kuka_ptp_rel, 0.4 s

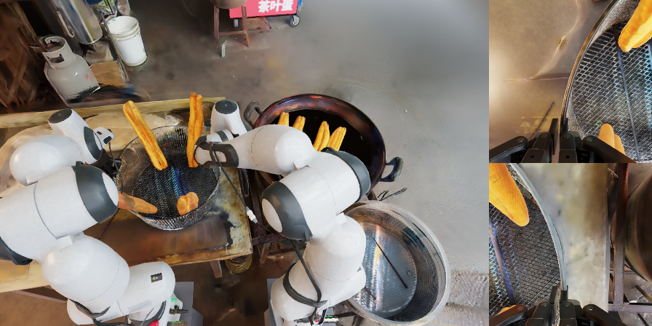R joints 19 10 9 -127 5 142 16, 504 22 195, 6 10 -99, 12 -99 -10, 7. L joints 14 3 11 -135 -6 135 21, 458 445 190, 0 -7 -100, 13 -99 7, 8. Camera -116 -41 1182, 53 -3 -85, -3 -100 2

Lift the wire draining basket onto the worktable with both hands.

R: PTP_REL {A1 0.58, A2 -1.65, A3 0.13, A4 -1.52, A5 -0.30, A6 0.97, A7 1.97}
R: GRIP(34.7)
L: PTP_REL {A1 0.28, A2 0.36, A3 0.21, A4 0.91, A5 0.15, A6 -0.71, A7 1.51}
L: GRIP(35.5)
